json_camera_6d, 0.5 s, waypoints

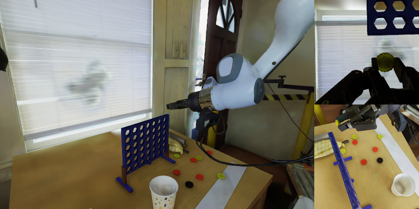R 64 6 705, -64 13 75, -74 15 -66, 31. Camera 479, 1 -97 -25
{"arm": {"position": [0.064, 0.006, 0.705], "rotation": [0.196, 0.981, -0.004, -0.740, 0.145, -0.657], "gripper": 0.031}}

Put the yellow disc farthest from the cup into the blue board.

{"arm": {"position": [0.046, 0.006, 0.731], "rotation": [0.090, 0.986, 0.143, -0.711, 0.164, -0.684], "gripper": 0.000}}
